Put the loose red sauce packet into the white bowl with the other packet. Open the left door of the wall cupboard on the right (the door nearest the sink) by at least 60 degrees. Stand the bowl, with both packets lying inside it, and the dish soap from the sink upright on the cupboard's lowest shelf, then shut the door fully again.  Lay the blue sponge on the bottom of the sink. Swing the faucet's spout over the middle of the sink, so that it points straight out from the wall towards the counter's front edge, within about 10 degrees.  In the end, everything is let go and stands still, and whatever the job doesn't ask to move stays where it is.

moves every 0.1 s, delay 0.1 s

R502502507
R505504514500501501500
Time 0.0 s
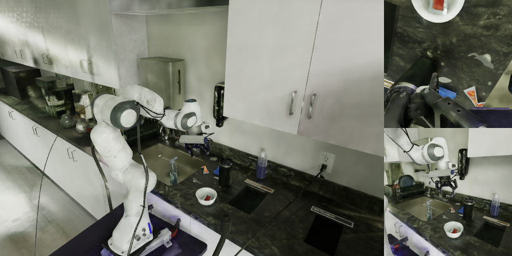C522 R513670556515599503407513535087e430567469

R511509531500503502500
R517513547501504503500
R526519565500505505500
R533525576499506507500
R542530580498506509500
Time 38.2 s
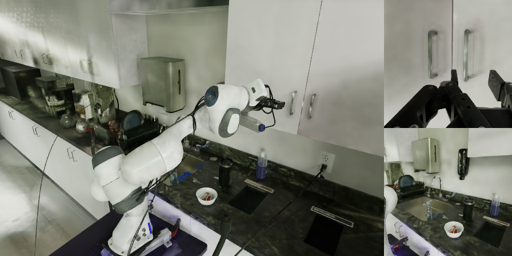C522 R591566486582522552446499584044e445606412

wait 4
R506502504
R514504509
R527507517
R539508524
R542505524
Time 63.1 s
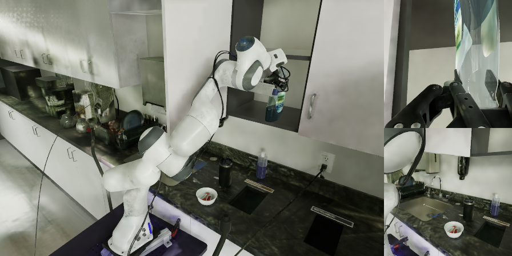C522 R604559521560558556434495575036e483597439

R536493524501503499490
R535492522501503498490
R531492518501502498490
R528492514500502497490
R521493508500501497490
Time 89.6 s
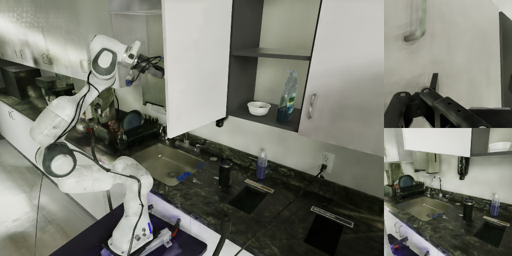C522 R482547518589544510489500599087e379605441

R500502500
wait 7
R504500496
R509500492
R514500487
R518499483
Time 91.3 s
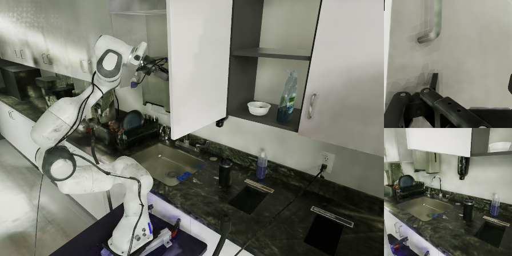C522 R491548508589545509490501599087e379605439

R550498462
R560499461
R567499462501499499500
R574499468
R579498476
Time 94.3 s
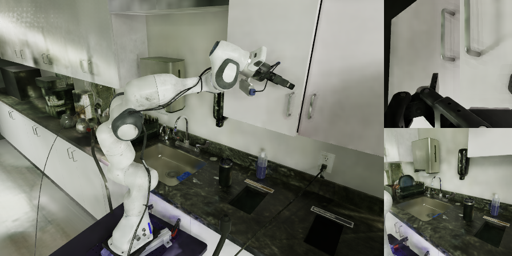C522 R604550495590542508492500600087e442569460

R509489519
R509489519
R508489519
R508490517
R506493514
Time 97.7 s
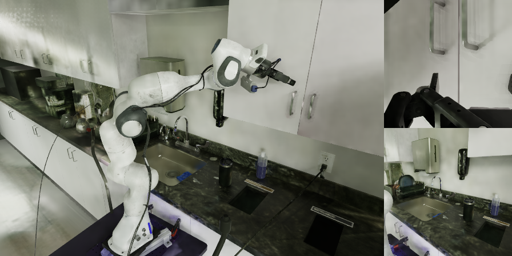C522 R605547500591541509490500600087e442569462

R465500477
R457502473
R452504471
R459506476
R468508482502502502500
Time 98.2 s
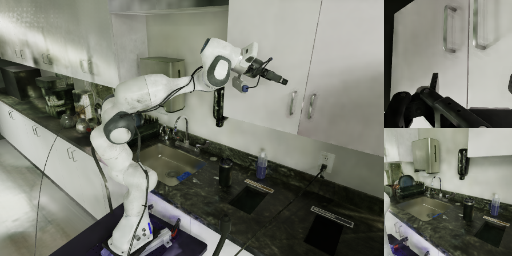C522 R592545492591540509489502599087e434571454

R482509489501502502500
R493510494501503502500
R500509496501504502500
R503508497501504502500
R503506496501504502500
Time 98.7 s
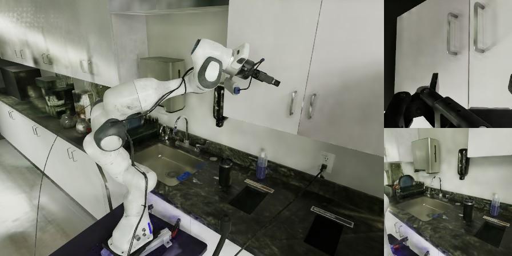C522 R587546490591540511488501599087e428573449

R503505495501504502500
R503505495500504502500
R503503496500503501500
R503501498
R503500499
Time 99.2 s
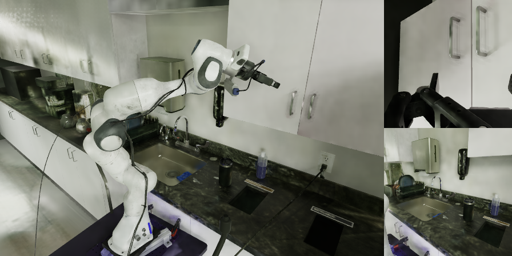C522 R587547489591541509491500600087e428573449

R503500500
R503500500
R503500500
R503499500
R502498500
R502498500
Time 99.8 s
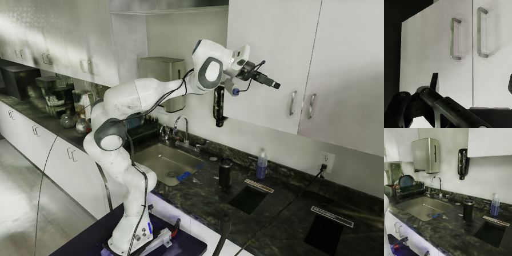C522 R587548489591542508491500600087e428573449

R501497500
R501496500
R501496500
R501497500
hold
hold
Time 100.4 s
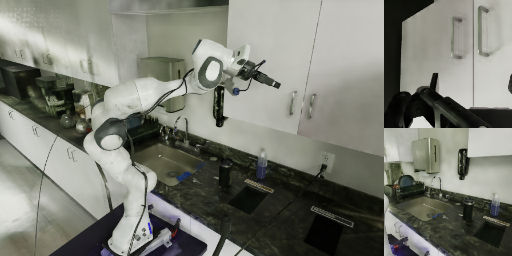C522 R587547489591541507492500600087e428573450

hold
hold
hold
hold
hold
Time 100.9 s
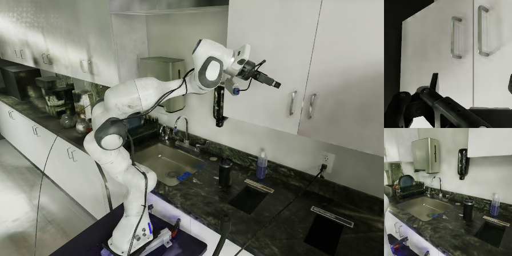C522 R588547489591541507492500600087e428573450

hold
hold
hold
hold
hold
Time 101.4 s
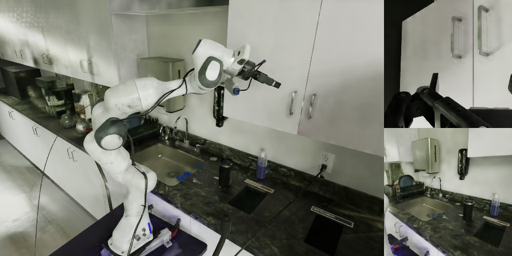C522 R588547489591541507492500600087e428573450

hold
hold
hold
hold
hold
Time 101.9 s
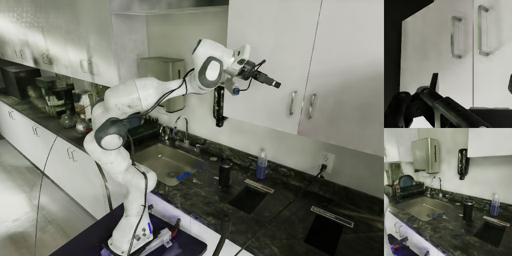C522 R588547489591541507492500600087e428573450

done
